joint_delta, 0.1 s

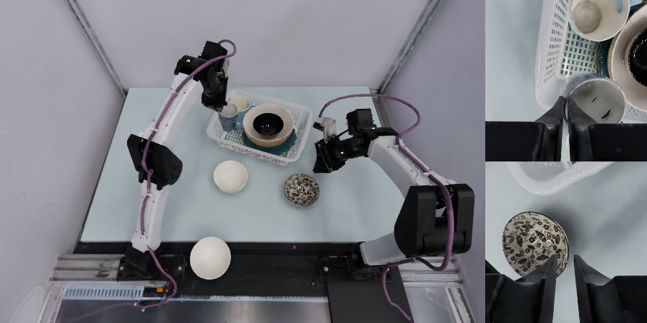R joints 2 86 60 -43 -32 -26, 297 -215 116, 28 54 -79, 62 -73 -28, 20. L joints -23 135 147 -73 -5 -13, 485 110 197, 49 -11 -86, -15 -99 4, 5. Camera -119 13 856, 51 2 -86, 1 -100 -2

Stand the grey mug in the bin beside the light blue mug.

R498498499491489499501 L501491511519514504495
